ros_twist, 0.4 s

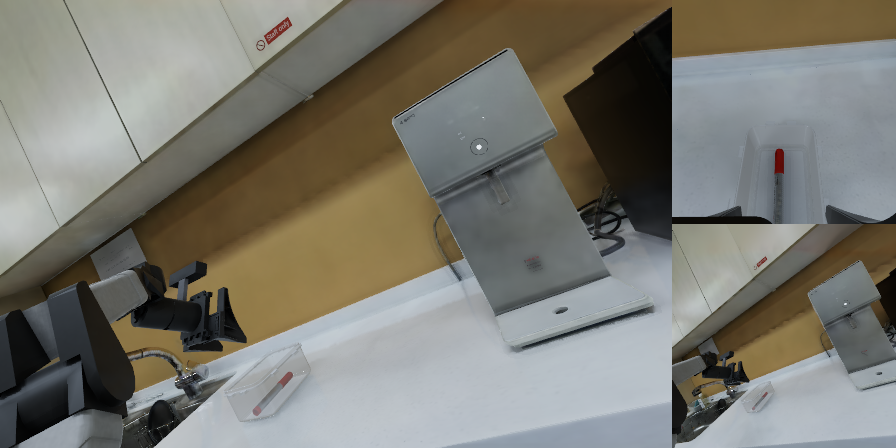R 488 251 166, 84 -7 -54, -9 -100 -2, 73. Camera -49 -292 267, 93 36 4, 34 -83 -45

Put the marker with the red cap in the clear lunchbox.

twist: {linear: {x: 0.000, y: 0.000, z: 0.001}, angular: {x: 0.00, y: 0.00, z: 0.00}}
gripper: {position: 0.074}
